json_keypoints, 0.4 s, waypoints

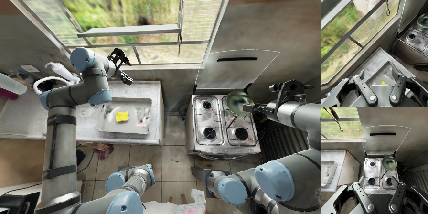R 369 -362 533, 49 1 -87, -1 -100 -1, 87. L 567 255 500, 43 -12 -90, -66 -71 -22, 88. Camera 145 -1 1083, 37 9 -93, 3 -100 -8
{"right": {"points": [309.6, -362.8, 637.6, 369.2, -308.3, 534.0, 368.4, -415.4, 532.6]}, "left": {"points": [516.2, 269.1, 608.1, 531.6, 216.9, 488.4, 603.1, 293.6, 512.5]}}

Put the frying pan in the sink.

{"left": {"points": [614.0, 93.7, 535.7, 611.4, 55.5, 409.9, 708.8, 85.0, 444.9]}}
